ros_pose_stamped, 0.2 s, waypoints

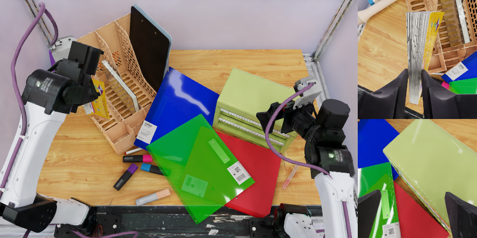R 284 -253 269, 86 42 -31, 40 -91 -12, 91. L 282 279 347, 67 34 -66, 43 -90 -3, 18. Camera -167 7 972, 51 1 -86, 2 -100 -1
right_pose: {position: {x: 0.2843, y: -0.2531, z: 0.2692}, orientation: {x: -0.798, y: -0.132, z: -0.564, w: 0.168}}
right_gripper: {position: 0.0906}
left_pose: {position: {x: 0.2823, y: 0.2792, z: 0.3472}, orientation: {x: -0.890, y: -0.197, z: -0.399, w: 0.103}}
left_gripper: {position: 0.0182}

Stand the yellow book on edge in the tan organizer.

right_pose: {position: {x: 0.2843, y: -0.2531, z: 0.2693}, orientation: {x: -0.797, y: -0.132, z: -0.564, w: 0.168}}
left_pose: {position: {x: 0.2840, y: 0.2785, z: 0.3469}, orientation: {x: -0.888, y: -0.202, z: -0.402, w: 0.100}}
left_gripper: {position: 0.0000}
